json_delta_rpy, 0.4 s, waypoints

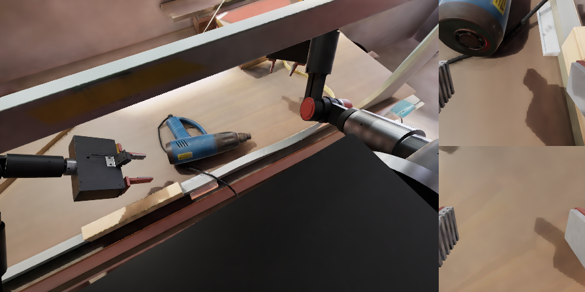R 512 -513 102, 16 -7 -98, -63 -78 -5, 61. L 397 38 102, -8 -71 -70, -100 10 1, 66. Base. Head -29 60. Camera 101 -29 613, 43 -24 -87, -50 -87 -1

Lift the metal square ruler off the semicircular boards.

{"right": {"position": {"x": 22.8, "y": -115.2, "z": -8.3}, "rotation": {"roll": -5.3, "pitch": -3.6, "yaw": 23.6}, "grip": 0.80}, "left": {"position": {"x": 35.6, "y": -33.5, "z": 6.2}, "rotation": {"roll": -0.8, "pitch": -0.3, "yaw": -1.8}, "grip": 0.93}, "base": {"forward": -0.2, "left": -0.2, "turn_left": 0.0}, "head": {"pan": 0.1, "tilt": -0.1}}
